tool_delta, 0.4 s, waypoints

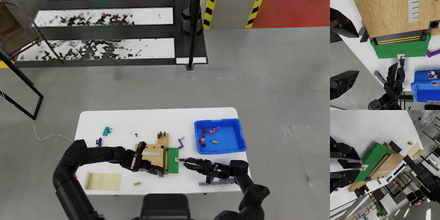R 105 1294 339, -90 29 32, 2 -71 70, 23. L -51 1236 262, 72 68 -16, 67 -73 -11, 76. Camera 1339, -2 87 49, 100 2 0

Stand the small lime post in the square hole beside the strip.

R499500465501500501501 L500500500500500500501
